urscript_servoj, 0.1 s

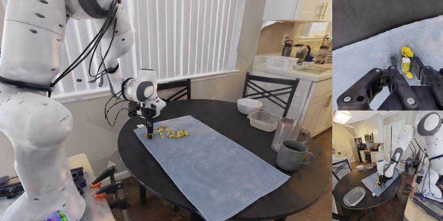R joints 24 21 4 -135 -3 156 55, 445 237 22, 0 -1 -100, 40 92 -1, 31. Camera 58 -499 528, 51 76 -40, 83 -55 0
servoj([0.4242, 0.3740, 0.0641, -2.3617, -0.0486, 2.7279, 0.9569])
rq_move(163)

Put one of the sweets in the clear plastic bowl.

servoj([0.4902, 0.3515, 0.0701, -2.2866, -0.0368, 2.6326, 1.0833])
